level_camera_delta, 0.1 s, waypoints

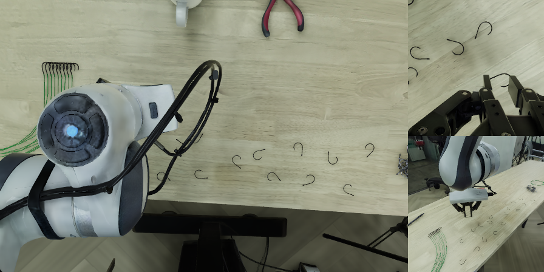R -136 696 -48, -1 100 0, -80 -1 60, 28. Camera 751, -2 99 -15, 100 2 0

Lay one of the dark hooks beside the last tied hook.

R452513535500537499473
